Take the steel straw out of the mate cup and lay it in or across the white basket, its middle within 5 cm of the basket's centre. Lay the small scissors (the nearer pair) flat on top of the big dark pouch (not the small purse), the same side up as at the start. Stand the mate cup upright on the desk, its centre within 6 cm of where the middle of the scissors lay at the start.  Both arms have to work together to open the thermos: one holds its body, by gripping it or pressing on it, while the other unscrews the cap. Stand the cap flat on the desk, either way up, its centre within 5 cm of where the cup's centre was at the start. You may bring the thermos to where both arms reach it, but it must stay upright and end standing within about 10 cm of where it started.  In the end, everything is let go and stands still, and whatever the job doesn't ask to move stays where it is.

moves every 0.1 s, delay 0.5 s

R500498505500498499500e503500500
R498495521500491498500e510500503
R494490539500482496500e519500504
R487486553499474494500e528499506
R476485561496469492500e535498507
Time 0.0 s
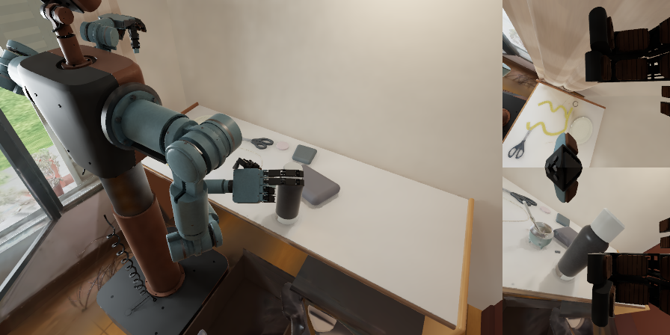C542 R516669427541563566415499553145e471664365 L369607574497600499474501597147e354636512

R464489562493465490500e538495508
R452498556491462488500e541492506
R444510543487462487500e543489505
R442522528483463486500e542487504
R444534513482466486500e539485503
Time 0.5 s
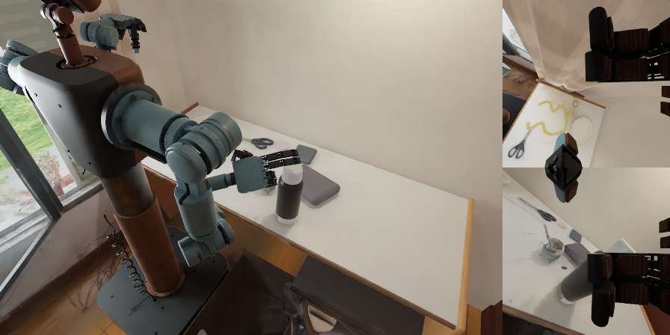C542 R510663448519562576402508518145e482663366 L369607574497600499474501597147e354636512

R452542498481470487500e534484502
R462545488481474488500e530484500
R473541482483480490500e524486499
R483532482487486493500e517489499
R492519489493492496500e510493500
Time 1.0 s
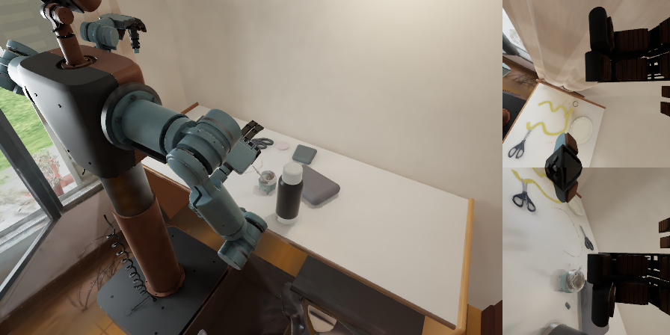C542 R480672468486580558418524447144e502658368 L369607574497600499474501597147e354636512

R499507497498497498500e504497501
hold
hold
hold
hold
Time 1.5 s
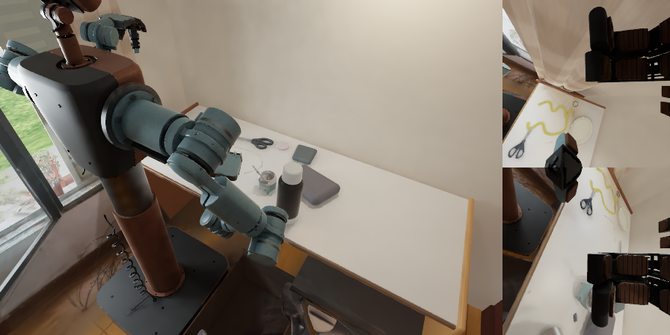C542 R466690460484594529444516418144e513652368 L369607574497600499474501597147e354636512

hold
R497502503499499499500e500500503
R491508510496497497500e499501511
R483515518492493494500e499501522
R474520525490489492500e499499533
R468522529489486489500e497497542
R465523529488483486500e496493548
R463521527487480485500e496488552
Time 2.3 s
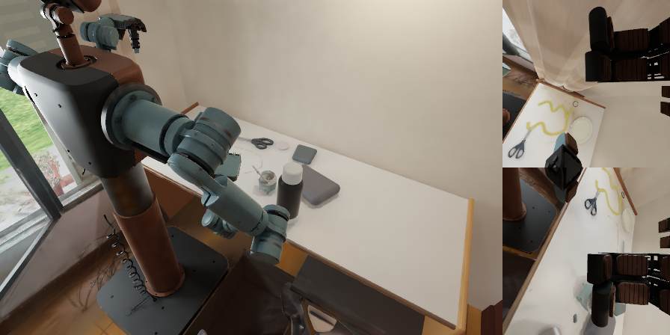C542 R465692462486596526447515417144e514651372 L369607574497600499474501597147e354636512

R465519524488478483500e494482554
R470516520489477481500e492478552
R476514515490477480500e490475549
R481510511491479481500e489474544
R488508508493481483500e489474537
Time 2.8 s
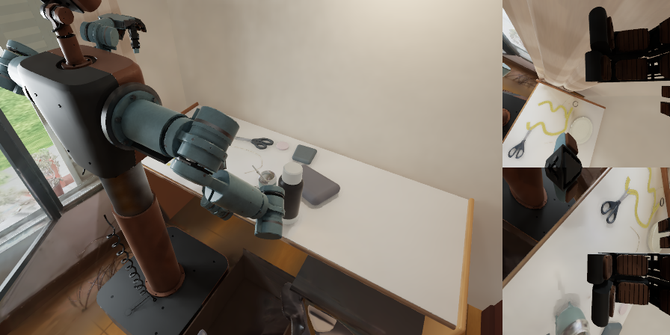C542 R448706475506600501475502403144e512648392 L369607574497600499474501597147e354636512

R493505506495484486500e490477530
R498503505496489488500e492482521
R498500503498494494500e495489512
R499499501499497498500e498495505
hold
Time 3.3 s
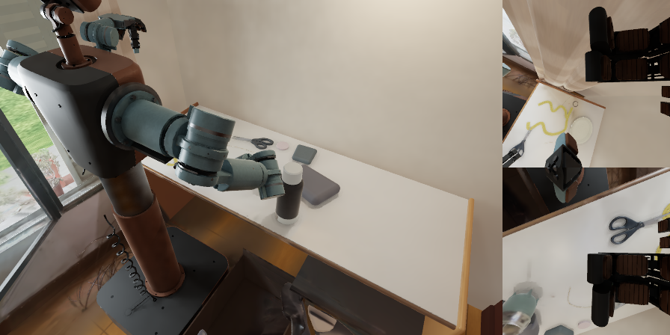C542 R436714481542591492514485402144e508637415 L369607574497600499474501597147e354636512

hold
hold
hold
R500500500500500500460
R500500500500500500460
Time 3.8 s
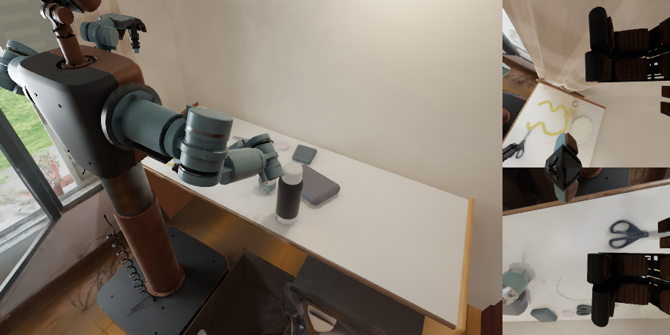C542 R435715482553585494523479405144e505631422 L369607574497600499474501597147e354636512

R500500500500500500486
R500500500500500500493
hold
hold
hold
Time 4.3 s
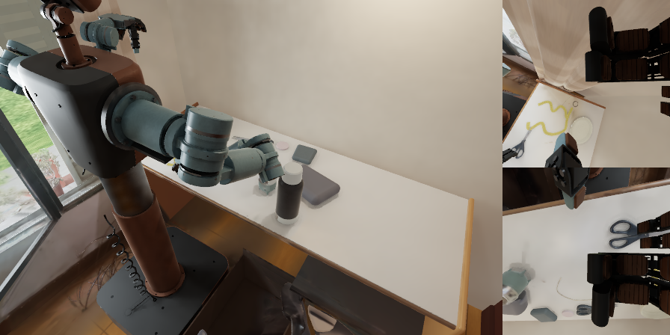C542 R435715482553585494523479405098e505631422 L369607574497600499474501597147e354636512

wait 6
R501505500e499504497
R504515500501500501500e498512492
R507523498e497516489
R509521498500500499500e497513491
R504510499e498506496
hold
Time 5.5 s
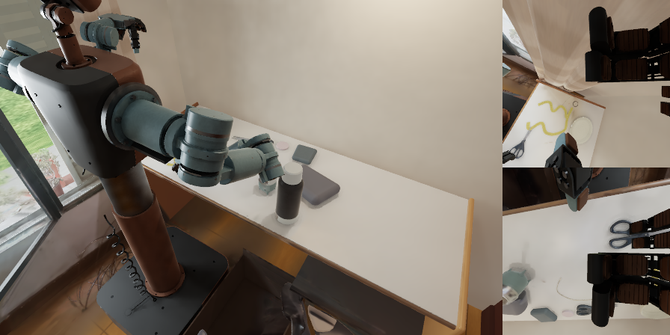C542 R436716483553585494523479405092e505632422 L369607574497600499474501597147e354636512

hold
hold
hold
R502500494
R503499488
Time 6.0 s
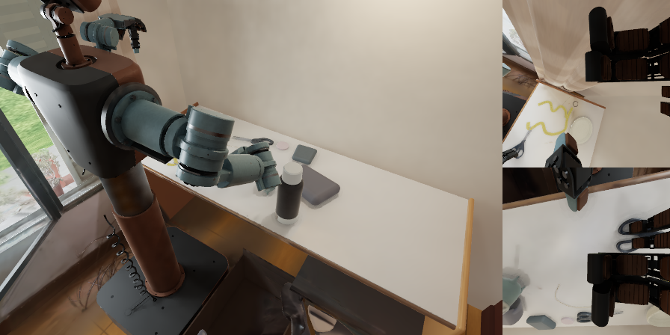C542 R438722482552585494523480405092e505636418 L369607574497600499474501597147e354636512

R503500486
R503500488
R504500488e508506487
R504500487e508507486
R503501485
R503500488
R503500488
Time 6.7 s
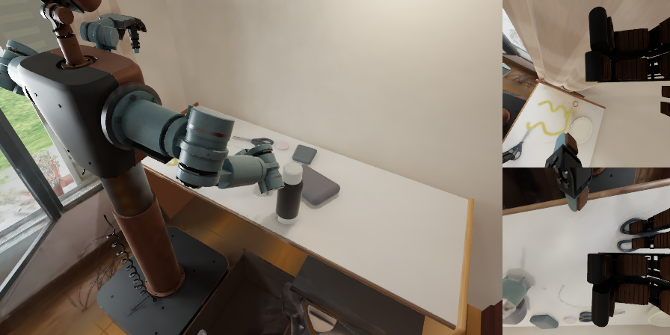C542 R440722477553585495523480405092e508637415 L369607574497600499474501597147e354636512

R504499487
R504500487
R503500489
R501500493
R501500494e503504491
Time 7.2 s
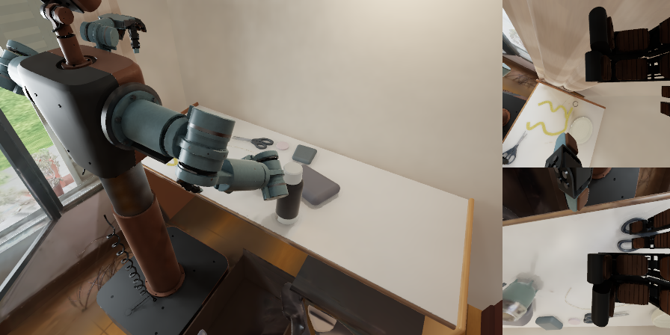C542 R441722471553585495523480405092e511639411 L369607574497600499474501597147e354636512

R502500492e504504490
R502500491
R502500492
R502500493
R502500494
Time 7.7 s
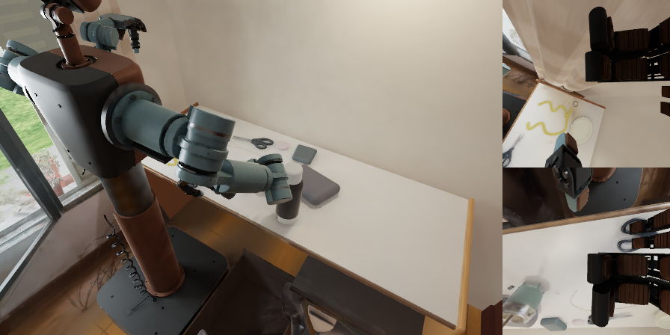C542 R443722466553585495523480405092e514639407 L369607574497600499474501597147e354636512

R502500495
R501498497
R500496499
R499491500
R499487500
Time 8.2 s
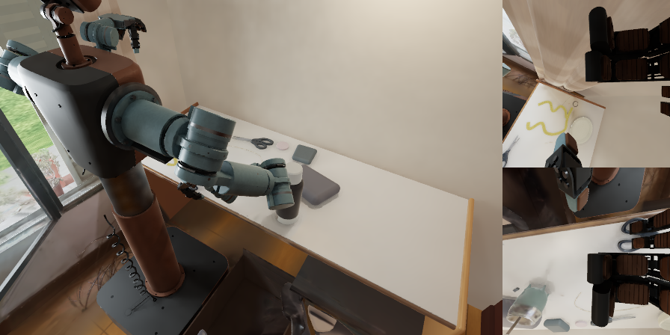C542 R444722462552585494523479405092e515640404 L369607574497600499474501597147e354636512

R500488500
R500494499
hold
hold
hold
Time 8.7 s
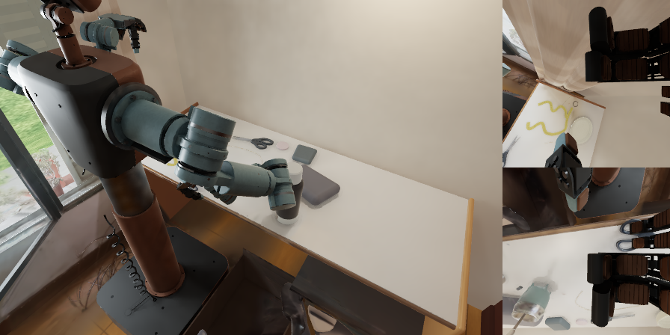C542 R443718461553585495523480405092e517640404 L369607574497600499474501597147e354636512

R499501503500502500500e498502501
R498504508502506502500e492507500
R495507515504510504500e485514498
R493510520506514506500e478520496
R490510523507518509500e471525494
R489509523509520510500e465527491
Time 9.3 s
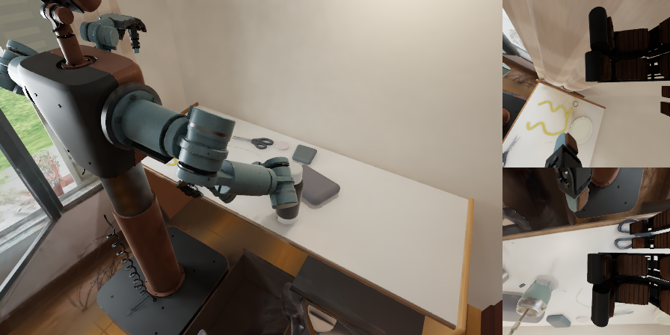C542 R444718462552585493520480404092e515641403 L369607574497600499474501597147e354636512

R488506522510522512500e460527488
R488504517510523513500e457525485
R490502511511522513500e455522483
R491500505511520512500e456518482
R493499500510519511500e458514482
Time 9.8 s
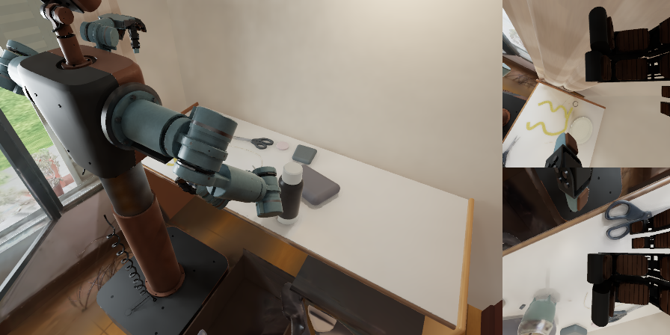C542 R440722474535593491490494401092e502650400 L369607574497600499474501597147e354636512

R495498495509516510500e461510483
R496497493508513508500e468506485
R497498493505510505500e476503489
R497499495503505503500e486502493
R498499498e495501497
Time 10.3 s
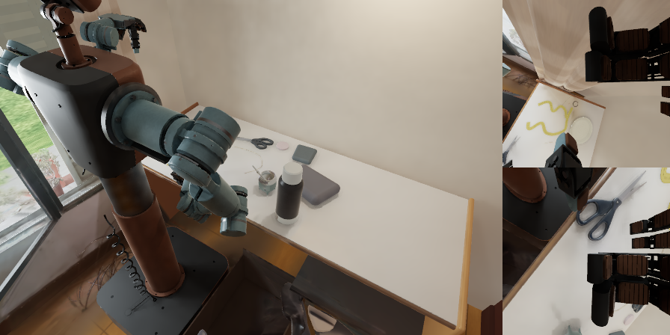C542 R436722478512599501455506411092e484660393 L369607574497600499474501597147e354636512

hold
hold
hold
hold
R499504499
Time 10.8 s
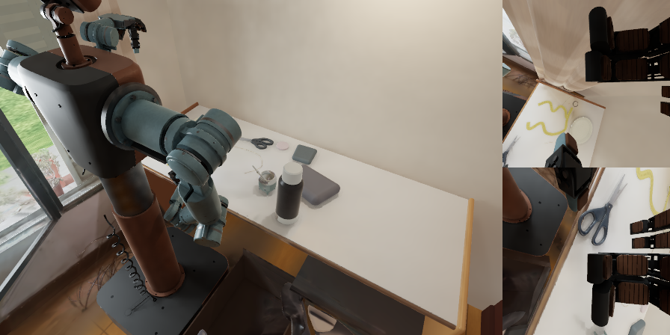C542 R435721476504600509442509419093e471662388 L369607574497600499474501597147e354636512

R499508499
R499508499
R499507499
R499507499
R498506499
R498505499
R499505499
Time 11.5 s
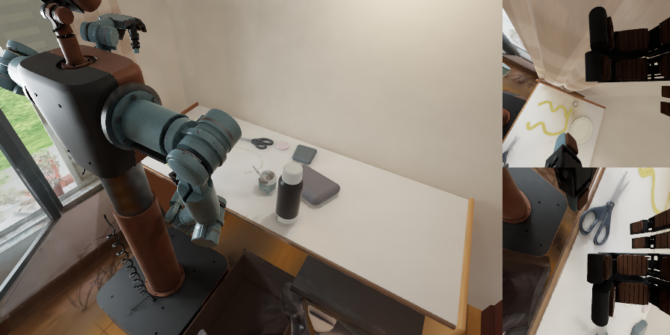C542 R435723476504600509442509419093e469662388 L369607574497600499474501597147e354636512

R499504499
R499504500500499499500
R499504500
R500503499
R500502499
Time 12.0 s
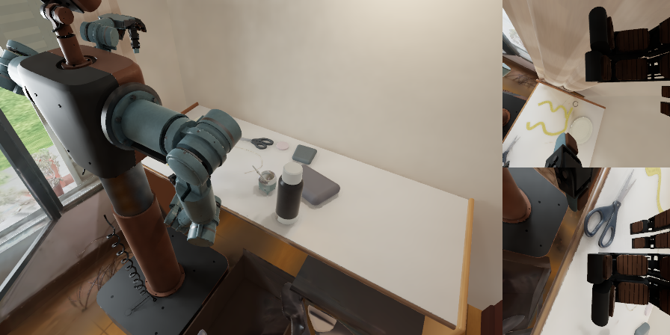C542 R434726475504600509442510419093e466662388 L369607574497600499474501597147e354636512

R500502500500500500484
R500503500500500500484
R499503500
R500502500
R500502500
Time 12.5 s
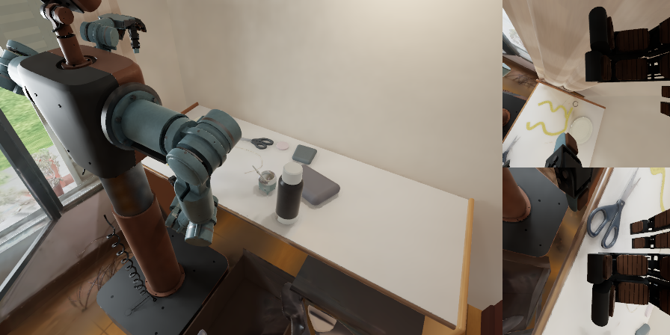C542 R434728475504599509443510419086e464661388 L369607574497600499474501597147e354636512

R500503500
R500502500499500500487
R500502499499500500487
R500502499500500500481
R500501499500500500487
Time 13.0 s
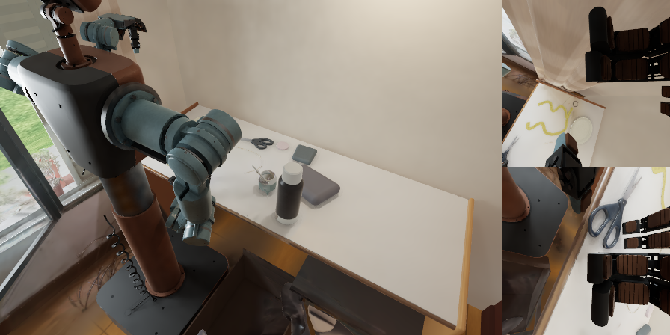C542 R434728476504599510443511419074e462661389 L369607574497600499474501597147e354636512

hold
hold
hold
hold
hold
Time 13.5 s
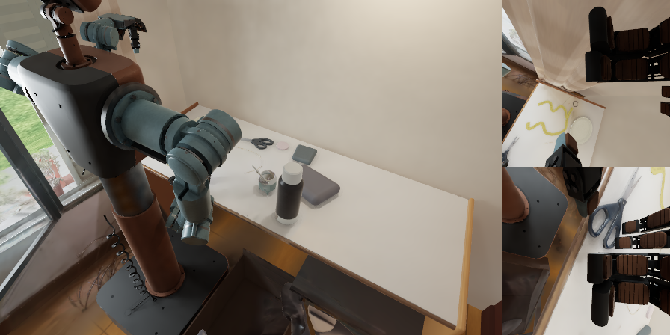C542 R434728476504599510443511419048e461661389 L369607574497600499474501597147e354636512

R500500500
R500499500
R500498499
R500498500
hold
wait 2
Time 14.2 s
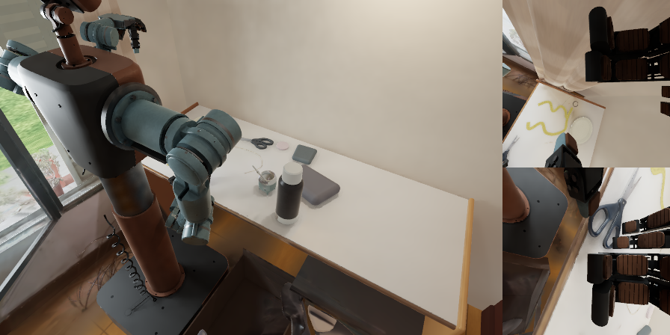C542 R433728476504599510443511418049e462661389 L369607574497600499474501597147e354636512

hold
R500500499500500500515
R500500499500500500515
R500500500500500500505
hold
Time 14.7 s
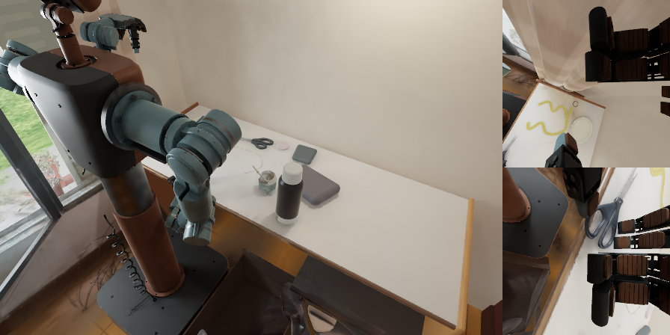C542 R433728476504599510443510418051e463661389 L369607574497600499474501597147e354636512

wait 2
R500501500
R500502500
R500503500
R500503500
R500503500
R500503500
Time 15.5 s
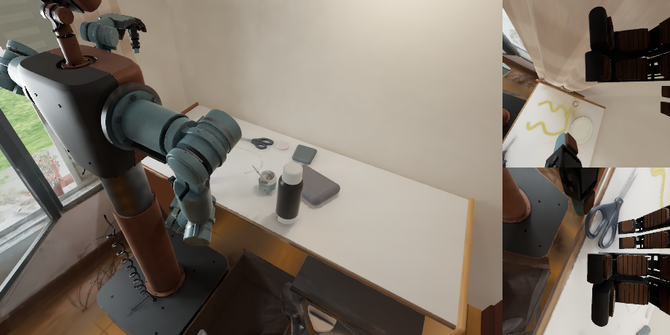C542 R433728476504599510443510418059e462661389 L369607574497600499474501597147e354636512

R500502499
R501502499499500500494
R501502499499500500494
hold
R498503499e494499500
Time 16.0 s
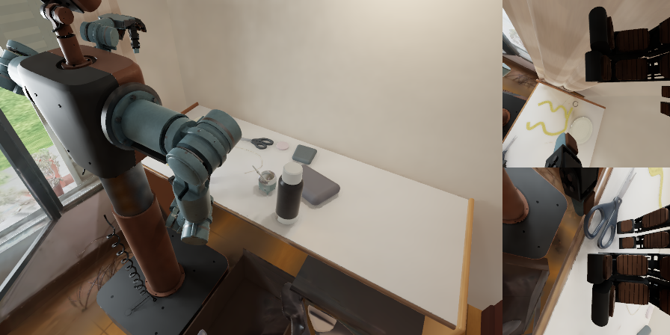C542 R433728476503599511443511419058e461661389 L369607574497600499474501597147e354636512

hold
Re496499501
R500501499500500500493e501500502
R500501499500500500493e501500503
hold
